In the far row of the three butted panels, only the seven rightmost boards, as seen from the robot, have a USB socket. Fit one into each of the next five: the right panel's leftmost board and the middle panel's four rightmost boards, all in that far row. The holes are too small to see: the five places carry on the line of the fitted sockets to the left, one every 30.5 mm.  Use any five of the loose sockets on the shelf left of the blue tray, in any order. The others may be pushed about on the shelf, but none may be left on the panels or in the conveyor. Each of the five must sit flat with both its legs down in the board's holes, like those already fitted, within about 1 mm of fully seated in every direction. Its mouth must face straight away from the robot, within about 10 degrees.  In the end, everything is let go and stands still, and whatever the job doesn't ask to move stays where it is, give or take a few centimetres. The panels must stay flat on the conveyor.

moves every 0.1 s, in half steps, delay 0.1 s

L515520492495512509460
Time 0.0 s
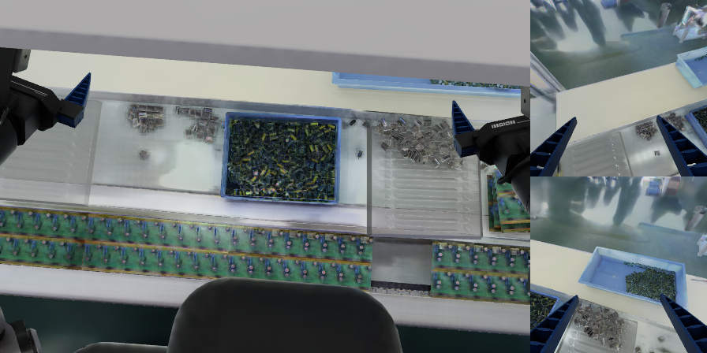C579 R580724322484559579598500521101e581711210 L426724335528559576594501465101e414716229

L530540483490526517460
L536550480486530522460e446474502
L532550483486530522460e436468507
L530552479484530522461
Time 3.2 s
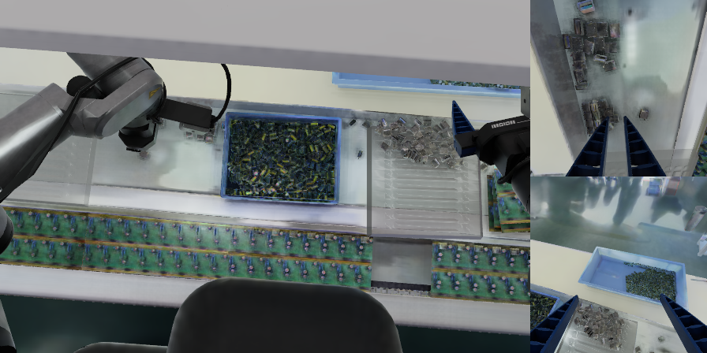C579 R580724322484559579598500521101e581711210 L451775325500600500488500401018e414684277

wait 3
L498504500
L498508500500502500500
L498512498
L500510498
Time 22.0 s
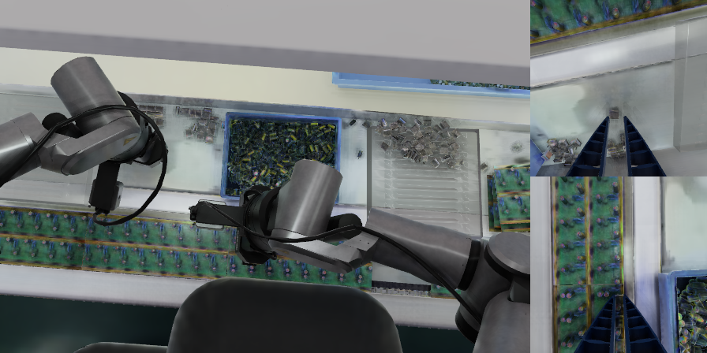C579 R491781282466594503509500600009e572701254 L447776315500600501403500526018e402680273

R498504498
R498504498
R498504498
R496504498
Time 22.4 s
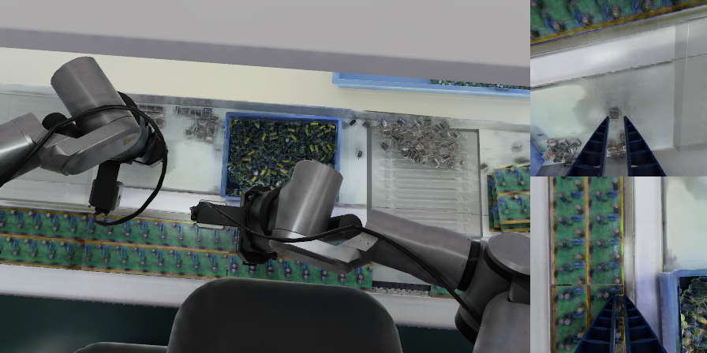C579 R491782282466594503509500600009e572701253 L447776315500600501403500526018e402680273

R496504498
R498506498
R498504498
R500500500
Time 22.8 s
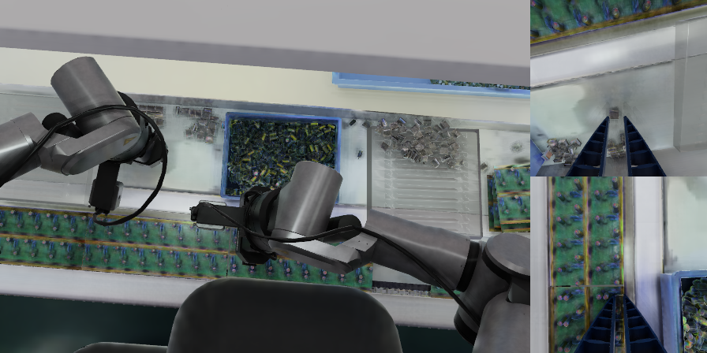C579 R490783282466594504509499600009e571701253 L447776315500600501403500526018e402680273

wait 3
L502504502500504500500
L507506505500510500500
L509508505500512500500
L509504505500508500500
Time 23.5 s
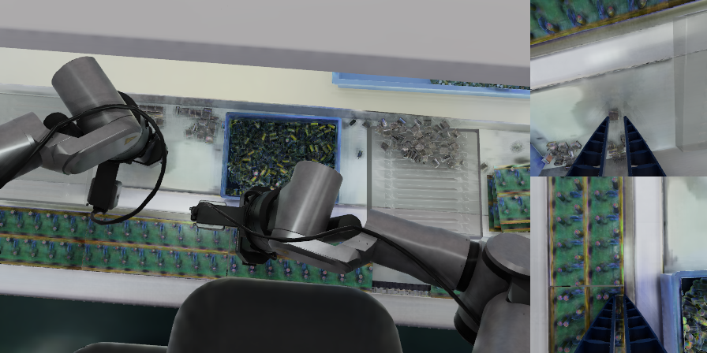C579 R490783282466594503509499600009e571701253 L447777315500600500405500530018e403680273

L504506504500508500500
L504508502500512500500
L504510500500512500500
L504510500
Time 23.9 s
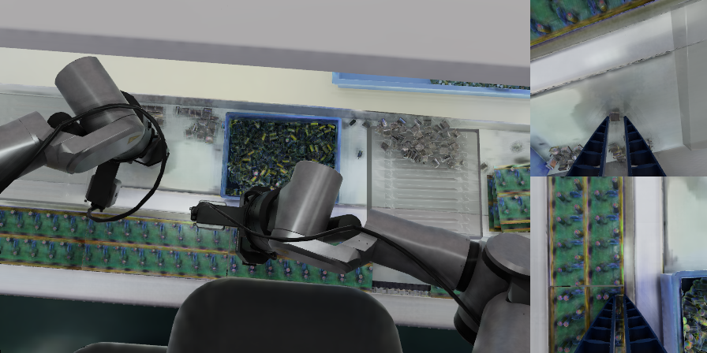C579 R490783282466594503509500600009e571701253 L448779315500600500407500537018e404681273

L502510500
L502508500
L502506500
hold
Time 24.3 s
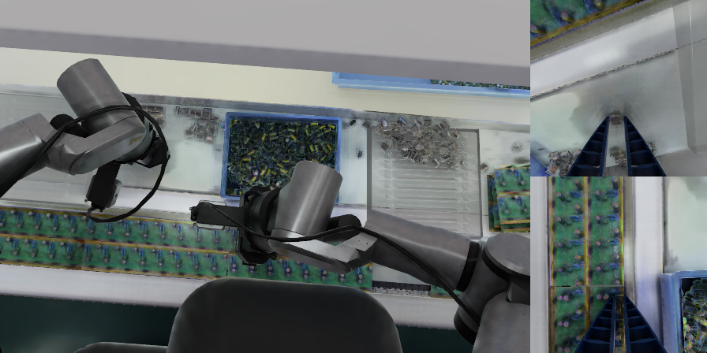C579 R490783282466594503509500600009e571701253 L448781315500600501408500539018e404681273

hold
hold
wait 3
R500500500500500500514 L500500500500500500490
R500500500500500500508 L500500500500500500490
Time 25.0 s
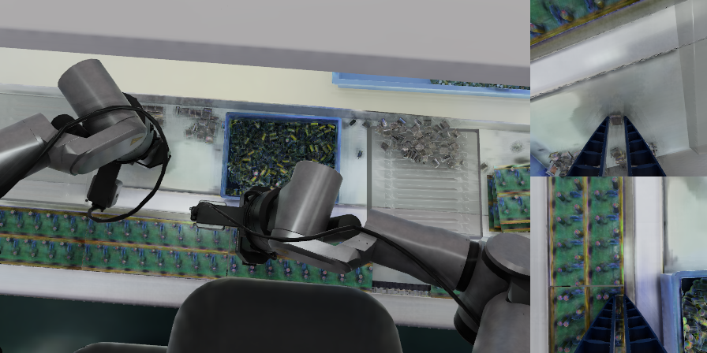C579 R490783282466594503509500600010e571701253 L448781315500600501408500539015e405682273

hold
R501500506
R501500506
R500500504 L500500500500500500505
R500486504 L500486500
R500472504 L500472500
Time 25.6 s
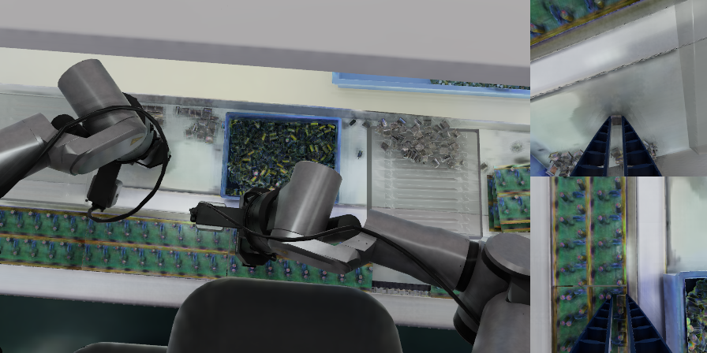C579 R490782282466594503508500600015e572701253 L448781315500600500408500539012e404681273

R506458501499498514500 L495456513498496484500
R514452497497494526500 L495446525497494468500
R526452497495496529507 L488444523496490466500
R524450498495496529507 L497446514496490466500
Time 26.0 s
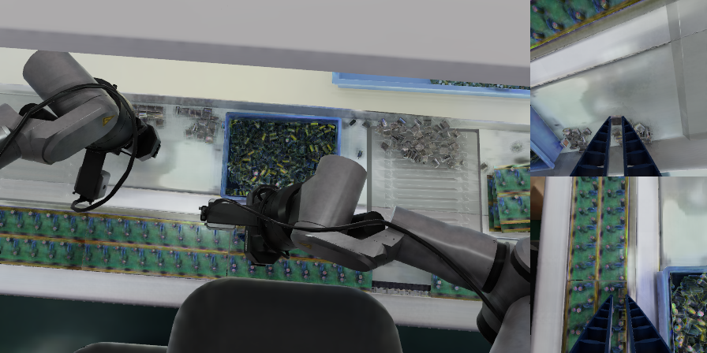C579 R492774281455589500505503600017e580698252 L448772317515599498408514538012e398677271

R524450502495496529500 L505448506496492464500
R524452503495496529500 L506448501496490464500
R523452508495496529500 L512450495494490464500
R523452510493496527500 L515452490494492464500
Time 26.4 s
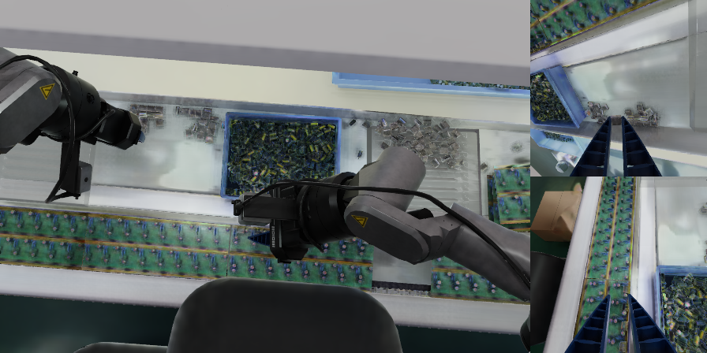C579 R496764280437577493498507600022e590693247 L450761317540591496414539532012e391674265

R521450512493498529500 L520452484494492464500
R521452512495498529500e513506472 L522454482495492466500
R521456512495496527500 L528454477493494467500
R515454512493496529500 L531454473492494465500
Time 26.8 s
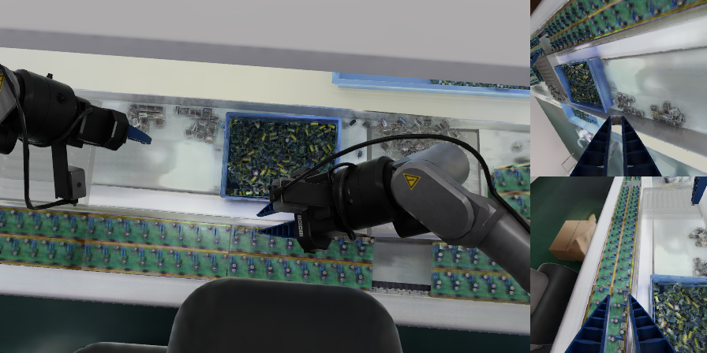C579 R500753281422562487491510599022e595692242 L455751314563578495426562526012e386675259

R512454515495500529500 L535456468492496465500e490528463
R512456515499504528500 L537460466492496465500e494534464
R509458513501508528500 L543460467492496463500
R507458513503510528500 L541462466490496465500
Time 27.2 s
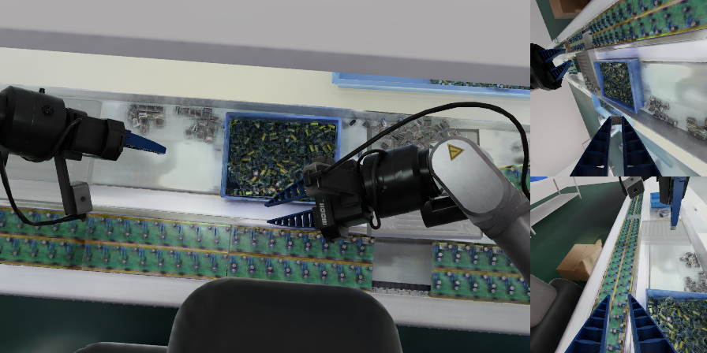C579 R502744284411544485489510599022e595694239 L463743307581558493444580520012e384680252

R505460514503510530500 L545464465490496465500
R503464514503512530500 L547466465490496465500
R501468512503512528500 L547468465490498465500
R499468510503512528500 L547468467490498463500
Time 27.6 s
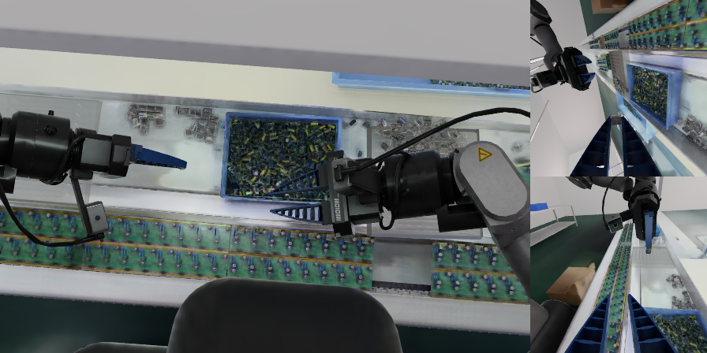C579 R503736287403524493494505600022e594698233 L472735300593535492466593513012e386687246

R497470512503512530500 L545472473490498463500
R495474511503510530500 L544474475490498465500
R491478509503510528500 L544476479490498465500
R489482509503510526500 L541482484491500469500e545550485
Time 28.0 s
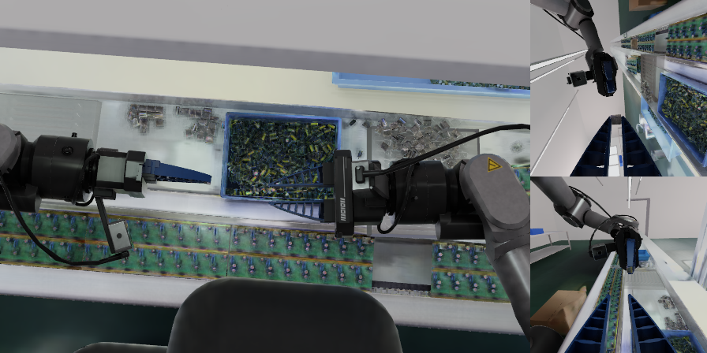C579 R502730289400503501501501600022e589704229 L482730294599509491492599506012e391697242

R492488505500508518500 L527488491494500479500
R492492505499506514500 L522488498496498482500
R490492505502506516500 L520490498496500480500
R490492503502506516500 L520492496494500481500
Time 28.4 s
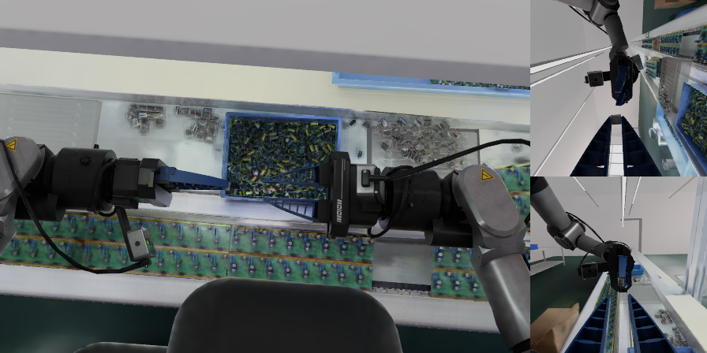C579 R500728290401490506506500600022e584708227 L488728292599492491508600501012e398704240

R492494503501506512500 L518492498495500486500
R496496502501504506500 L512494499497500492500
R494496501e505496506 L510494499
R490494503e507494507 L510496499e495492511
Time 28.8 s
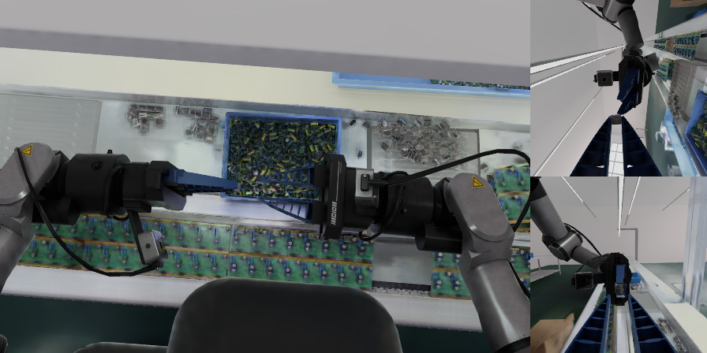C579 R499727290402483509509500600022e581710226 L491727291598483492517599499012e403707241

R488498499 L512496499e493492513
R488496501 L510496499
R488496501 L510494499
R492496501 L506496499
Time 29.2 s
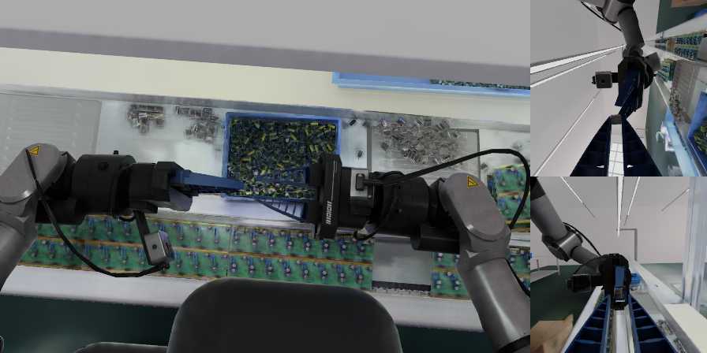C579 R497727290402483509509500600022e582709227 L493726291598483492517599499012e402707242

R496496500
R498496500
R498496500
hold
hold
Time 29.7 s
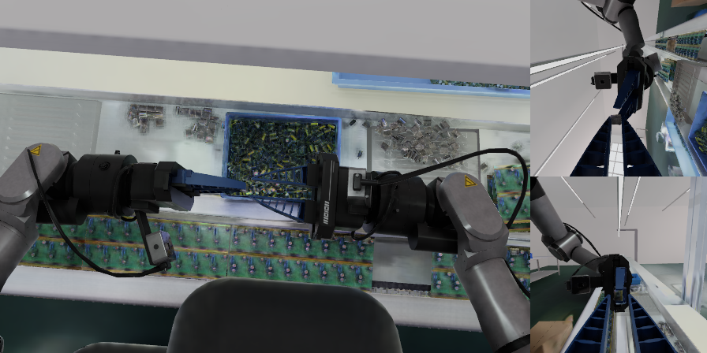C579 R496726290402483509509500600022e582710227 L494726291598483492517599499012e402707242

hold
R494500501
R490500499
R490500499
R490498499
R488498499
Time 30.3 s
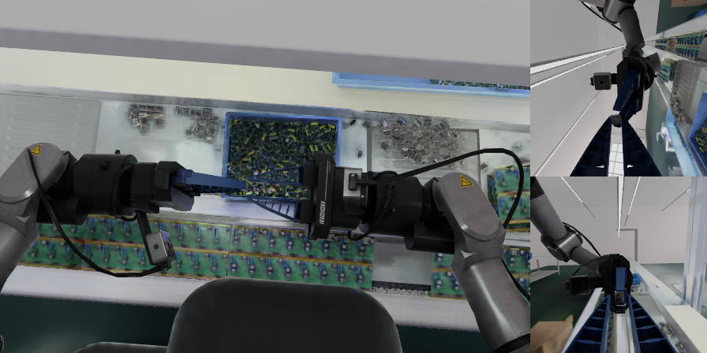C579 R495726290402483509509500600022e581710227 L494726291598483492517599499012e402707242

R492498499500498502478
R498498500500498502478
R500498502500500500492
R498498500500500500492
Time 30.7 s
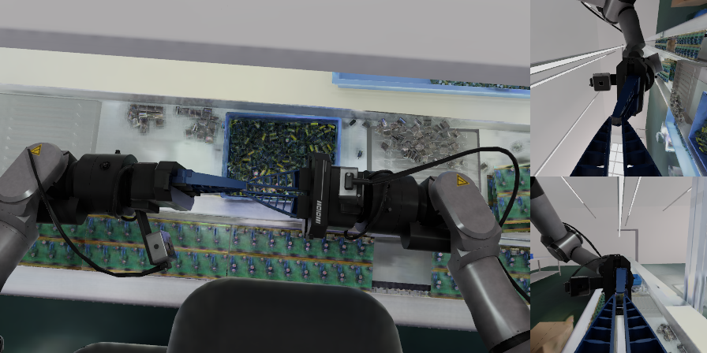C579 R494726290402483508508500600009e580710227 L494726291598483492517599499012e402707242

R498498500500500500492
hold
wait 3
L500500500500500500514
L500500500500500500505
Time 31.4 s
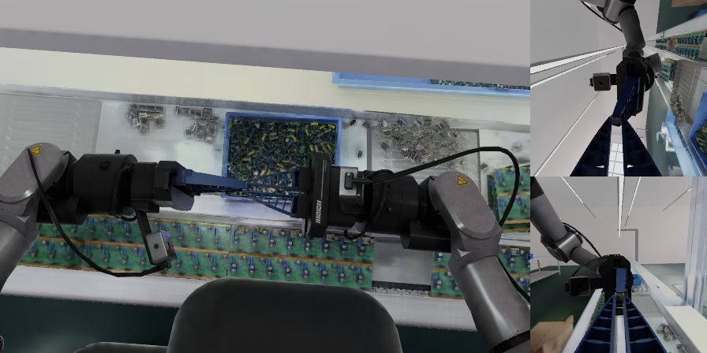C579 R494726290402483508508500600009e580710227 L494726291598483492517599499014e402707242

hold
hold
hold
hold
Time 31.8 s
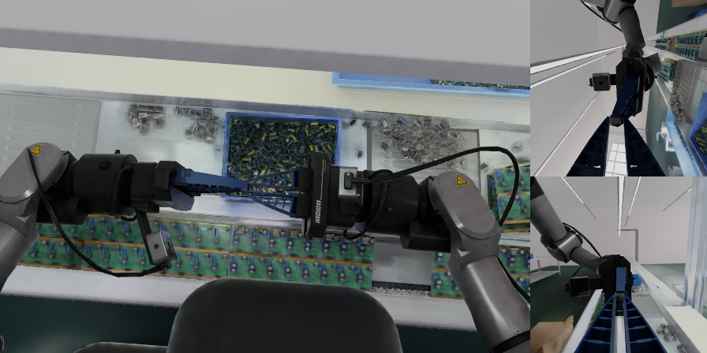C579 R493726290402483508508500600009e581709228 L494726291598483492517599499017e402706242

hold
R512506497499496488493 L484502502
R524510496498492476493 L468506503
R528512495499490470493 L457512511500500516500
R521516492497490470493 L453514515500498534500
R515518490497490472493 L452514521502498540500
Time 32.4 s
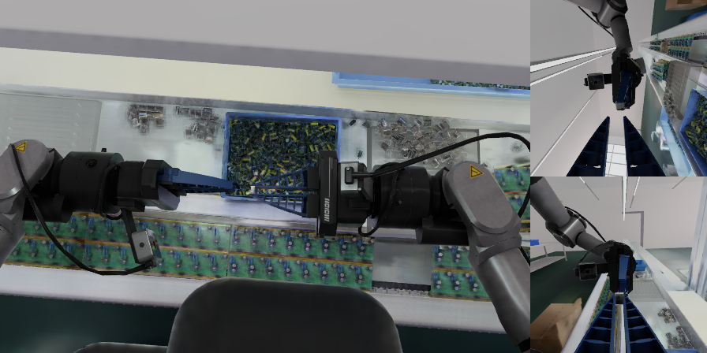C579 R497728289400499503503503600009e588705229 L488728292599491492509600497017e398703242

R513522491499488472493 L452516525502500540500
R507524491499488470493 L453518535502500538500
R505526491497490470493 L454520539500500538500
R501528488497488472493 L454524545500500540500
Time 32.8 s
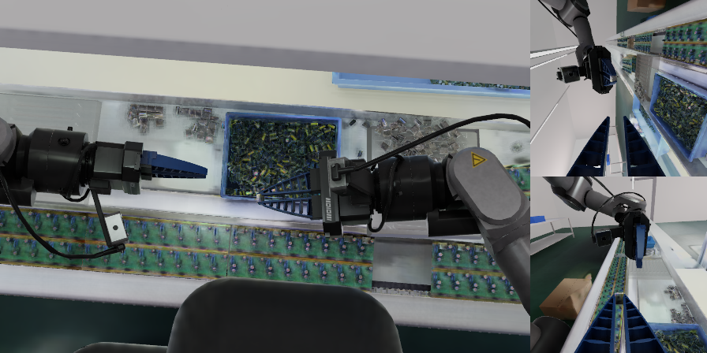C579 R499734287402520495496506600009e593698234 L478732298598519492480598497017e388691245

R499530488497488472493 L455524549502500540500
R493532491499488472493 L457526553502498538500
R493534491499488472493 L457530555502498538500
R495518494500494484493 L473516533500498524500
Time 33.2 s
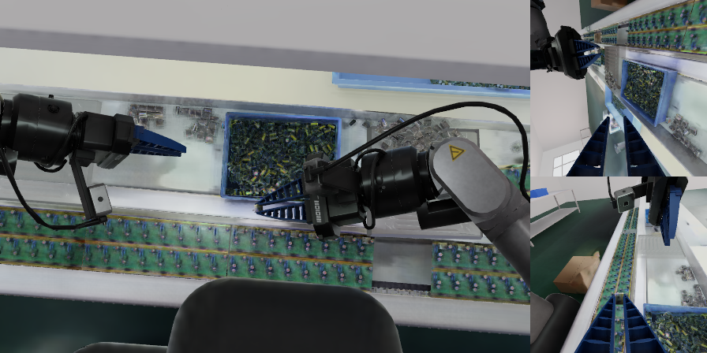C579 R498741284409540486490510599009e595694240 L469737307588546492453588496017e386682253

R494518497502498484493e497496510 L475516535500498524500
R491534493499498474493 L466532544500498534500e516486535
R489518493500498484493 L476516537502500522500e512494523
R487520493504500483493 L481516534502500520500
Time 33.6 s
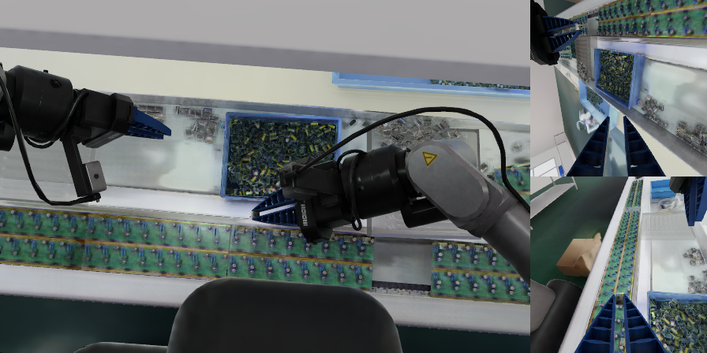C579 R497746283416552485490513599009e594692244 L463743315577564493436577495017e388677260

R485538493505504475493 L471534545502496534500
R481540492507504473493 L471538549502498538500
R479540492507504471493 L475538547502498538500
R477542492507504471493 L478542540502496540500
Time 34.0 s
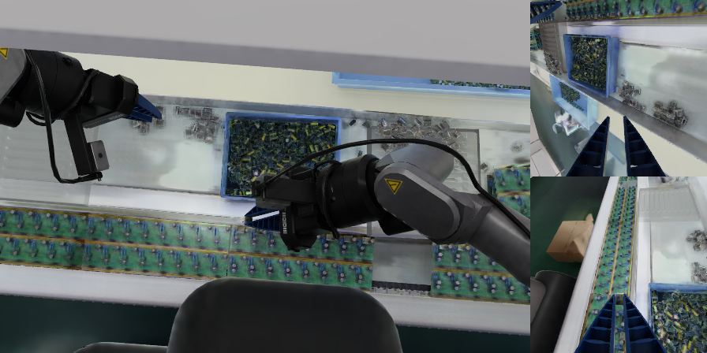C579 R494754282427568490496511599009e593690247 L457750324560580495420560494017e393675267

R473540493507502473493 L481542534502498538500
R473542495507502473493 L487546528502498538500
R474542497507504471493 L488548521502498538500
R474544499505504471493e438528523 L495550511502498538500
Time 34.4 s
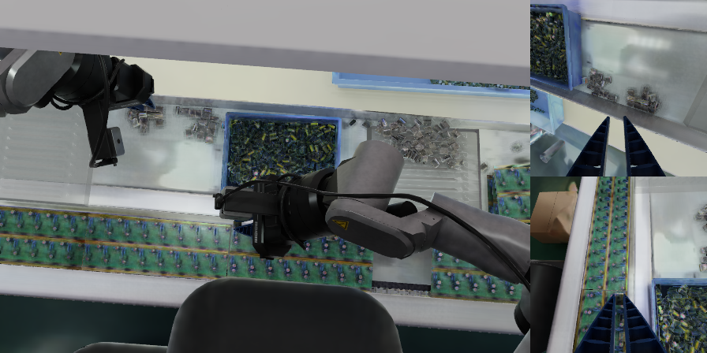C579 R489764282443582497503506600009e585692254 L453760330534594497406534492017e401674275

R474540501505502473493e436528519 L498548504504498536500
R484524502503502486493 L502530500502500522500
R488518501503502490493 L503524494500500516500
R493524507503504486493 L499526492502498520500
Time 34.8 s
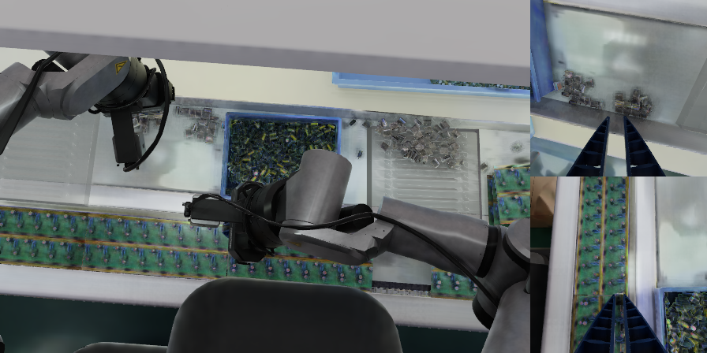C579 R485771282456590500506503600009e575696257 L453768331514599499401514491017e409675279

R488520503503500486493 L505526487502500518500
R492516505503500488493 L505520489499500514500
R494512505501502492493 L503514494499500510500
R496508502 L502508498
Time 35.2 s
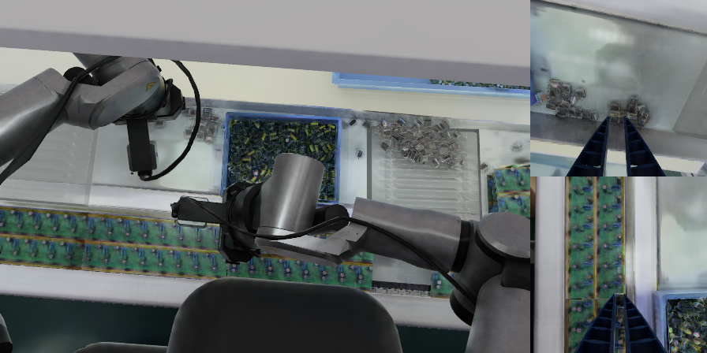C579 R484775282464593502508501600009e569697259 L454773329502600500401502490017e414676281

R500508502 L498508500
R502510502 L496510500
R502512502 L498512500
R500514500 L498514500
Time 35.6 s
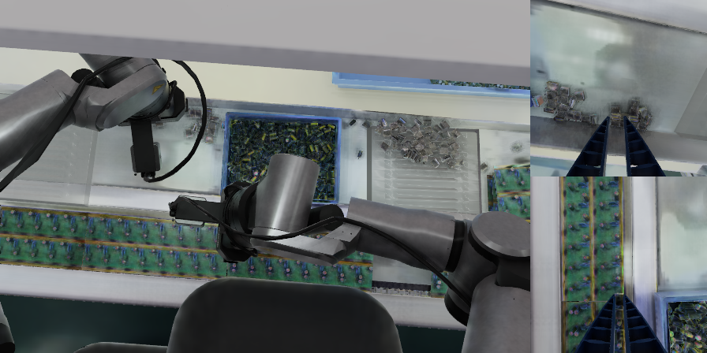C579 R483776283465594503509500600009e567698259 L454774329501600500401501490017e416677281

R500514500 L498514500
R500508498 L498510498
R502504498 L498504498
hold
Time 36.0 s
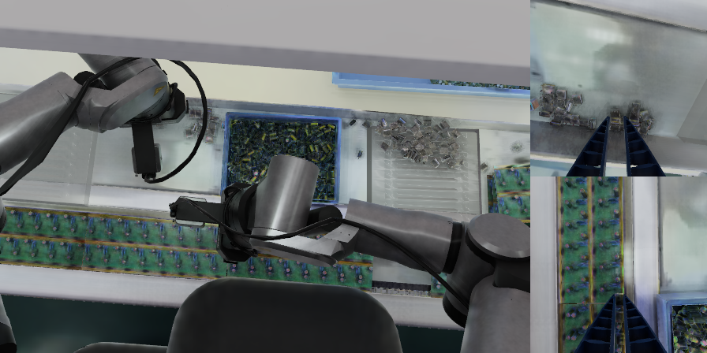C579 R483778283466594503509500600009e567698259 L454776329501600500401501490017e417678281

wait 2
R498502500
R494504503
R494504501
R498504500
R500506502
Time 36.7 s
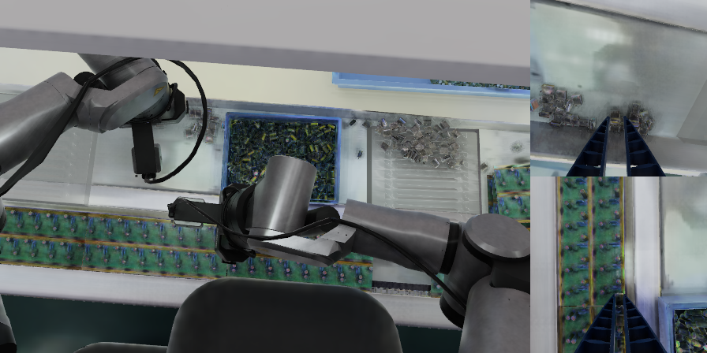C579 R483779283466594503509501600009e566699259 L454776329501600500401501490017e417678281

R500510502
R500510500
R500510498
R500508498
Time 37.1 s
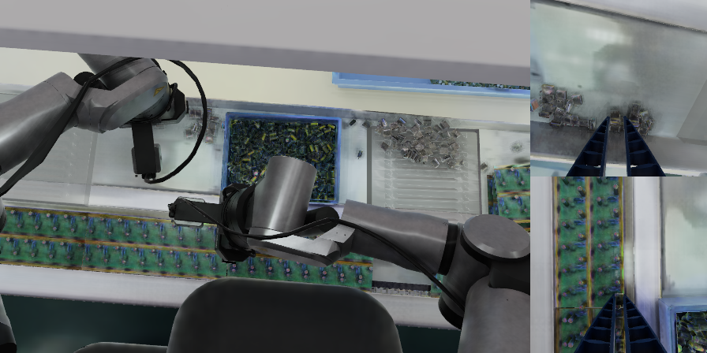C579 R483781283466594503509500600009e566699259 L454776329501600500401501490017e417678281

R502508500
R500506500
R500506500
R500504500
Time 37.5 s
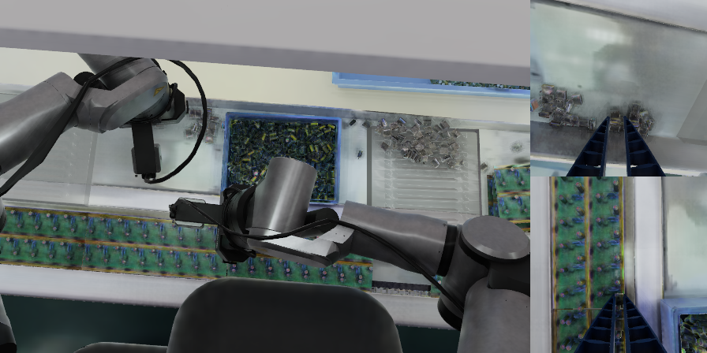C579 R483782283466594503509500600009e565700258 L454776329501600500401501490017e417678281

R502504500
R500506500
R500506500
hold
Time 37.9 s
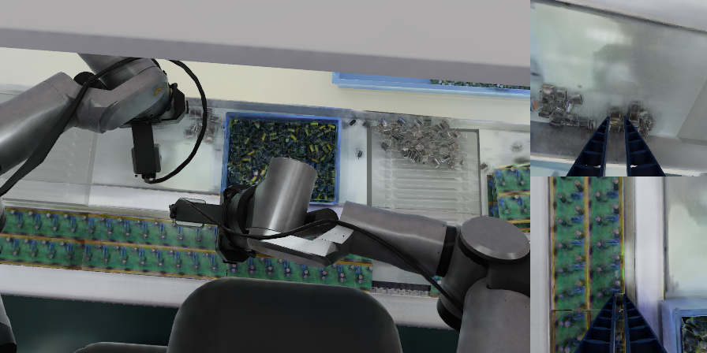C579 R483783283466594503509500600009e565700258 L454776329501600500401501490017e417678281

R500500500
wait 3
L500504502500498502500
L503508506
L507508505500498500500
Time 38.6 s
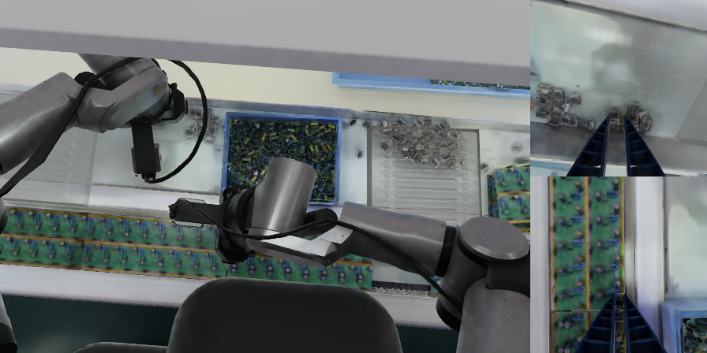C579 R482783283465594503509500600009e565700258 L454777329500600500401500489017e417679281

L505508506
L502510502500498500500
L502508500
L502508500
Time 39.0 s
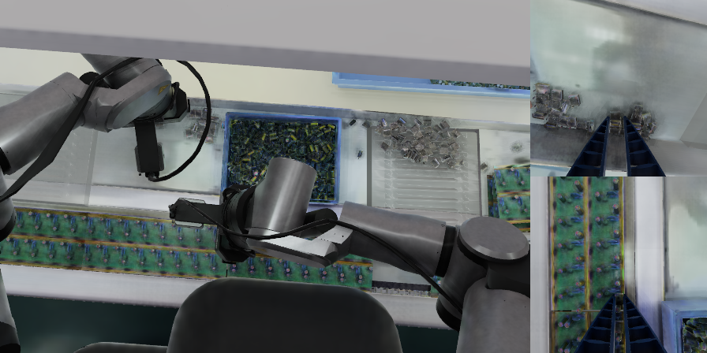C579 R482783283465594503509500600009e565700258 L454779330500600500401500488017e419680282

L502510500
L502508500
L502506500
hold
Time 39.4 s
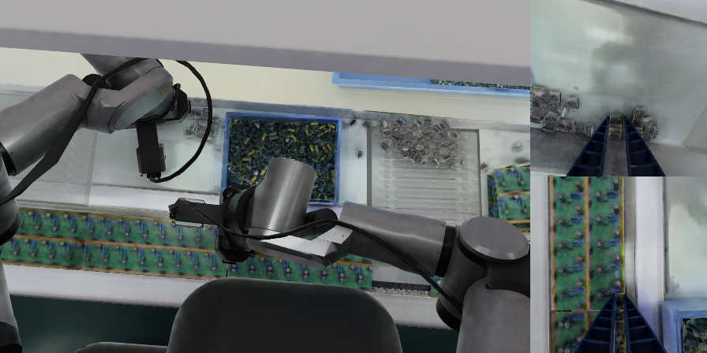C579 R482783283465594503509500600009e565700258 L454781330500600500401500487017e420681281

hold
hold
hold
R500500500500500500514 L500500500502498500491
R500500500500500500508 L500500500502498500491
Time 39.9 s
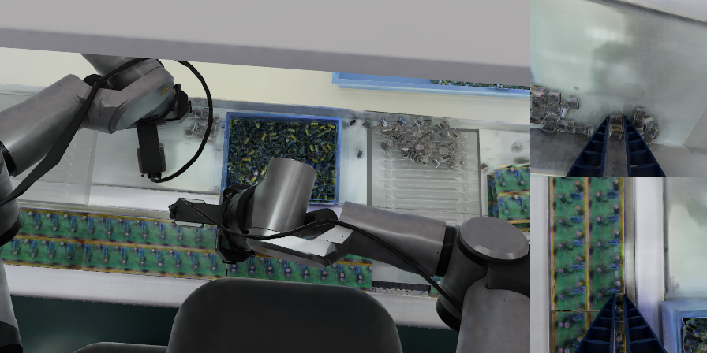C579 R482783283466594503509500600010e565700258 L454781330500600500401500487015e420681281

hold
R500500504
hold
L498500500500500500505
R500486504 L500486500
R500472504 L500472500
